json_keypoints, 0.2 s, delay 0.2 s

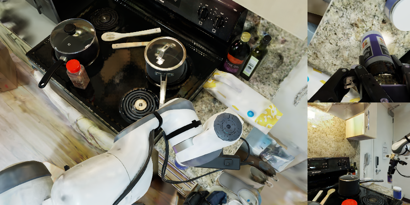R 426 -310 99, 23 6 -97, -33 94 -2, 45. Camera 77 -267 1003, 40 19 -89, 40 -92 -1
{"arm": {"points": [398.0, -316.9, 215.6, 436.4, -340.0, 99.7, 414.7, -279.0, 98.4]}}

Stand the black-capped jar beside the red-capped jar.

{"arm": {"points": [386.2, -234.1, 292.4, 419.8, -232.1, 176.6, 410.1, -210.0, 176.7]}}
